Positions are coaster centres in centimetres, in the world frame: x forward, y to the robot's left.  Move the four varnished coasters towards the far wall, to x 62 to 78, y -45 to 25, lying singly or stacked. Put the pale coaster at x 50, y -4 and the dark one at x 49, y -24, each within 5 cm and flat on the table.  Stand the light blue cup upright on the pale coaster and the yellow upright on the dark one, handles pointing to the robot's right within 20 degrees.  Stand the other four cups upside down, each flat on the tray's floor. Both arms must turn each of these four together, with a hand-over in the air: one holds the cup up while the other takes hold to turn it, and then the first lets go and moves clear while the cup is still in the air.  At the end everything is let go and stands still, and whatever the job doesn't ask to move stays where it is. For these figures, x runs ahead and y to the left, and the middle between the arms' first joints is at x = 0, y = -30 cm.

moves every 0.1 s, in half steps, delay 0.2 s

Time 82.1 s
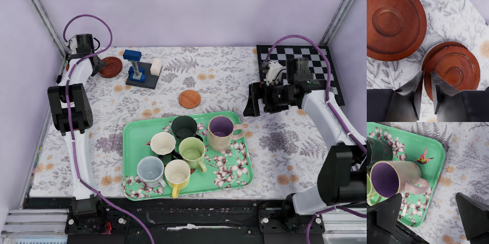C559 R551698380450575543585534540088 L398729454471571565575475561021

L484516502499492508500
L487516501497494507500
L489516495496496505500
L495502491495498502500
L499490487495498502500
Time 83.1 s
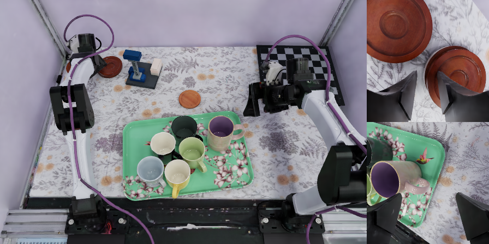C559 R551698380450575543585534540088 L397729453465571561573480565032

L507422503509502500500
L508428506511502500500
L507426510513502499500
L508424512515502500500
L507424514516502498500
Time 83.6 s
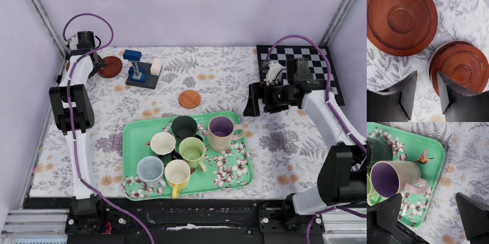C559 R551698380450575543585534540088 L397727451465574558573483566032

L507424514516502498500
L505428513516502498500
L504438511513502499500
L505460509510502498500
L504492506
L504518502
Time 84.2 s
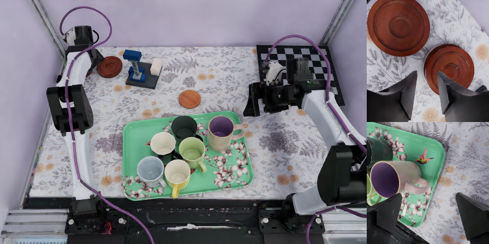C559 R551698380450575543585534540088 L397717452464570562573479565032

L503528499
L500526500
L500526500
L498526499
L499526497
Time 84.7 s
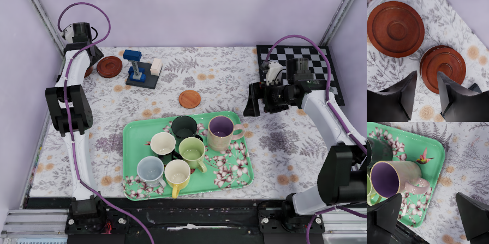C559 R551698380450575543585534540088 L398714453466569564574477564032

L499526497
L500526496494500499500
L500528496494500499500
L500524496494500499500
L500514496
L500502496
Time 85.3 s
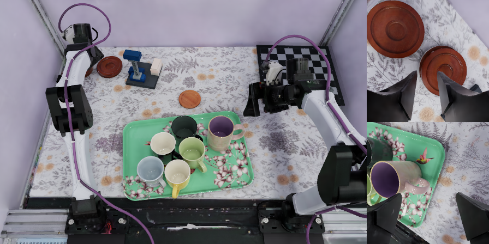C559 R551698380450575543585534540088 L398717453466569564574477564032

L499494497
L499494497
L499494497
L499494497
L499494497
L499494497
L498492499
